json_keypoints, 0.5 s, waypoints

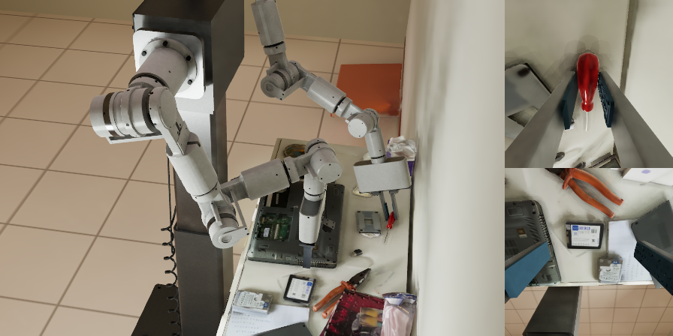R 323 -116 167, -1 1 -100, 0 -100 -1, 94. L 520 262 20, 32 -25 -91, 93 -11 36, 20. Base. Camera 501 -1561 1453, -18 80 -58, 97 22 0
{"right": {"points": [323.5, -116.9, 287.5, 322.5, -59.1, 167.9, 323.0, -173.1, 167.1]}, "left": {"points": [481.4, 292.5, 129.5, 538.8, 259.8, 27.3, 501.3, 264.3, 12.8]}, "base": [0.0, 0.0, 0.000]}

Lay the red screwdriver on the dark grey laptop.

{"right": {"points": [323.4, -116.9, 287.3, 322.3, -59.0, 167.7, 322.8, -173.0, 166.8]}, "left": {"points": [457.1, 292.5, 192.8, 505.2, 259.1, 87.7, 487.5, 264.1, 79.8]}, "base": [0.1, 0.0, -0.001]}
